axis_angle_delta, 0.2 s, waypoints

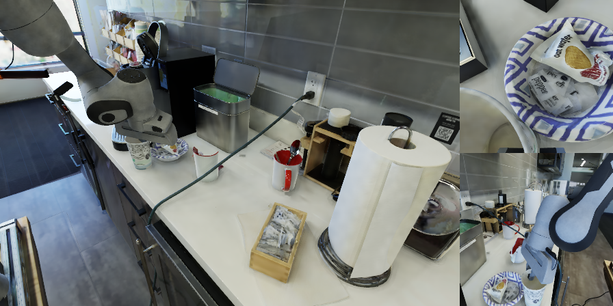R 523 172 95, 18 31 -93, 63 -76 -13, 9. Camera 226 -581 542, 57 63 -53, 75 -66 2

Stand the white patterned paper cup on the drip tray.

position: -0.1 0.0 0.1; rotation: 0.76 0.65 -0.02 1.9; gripper: 1.1
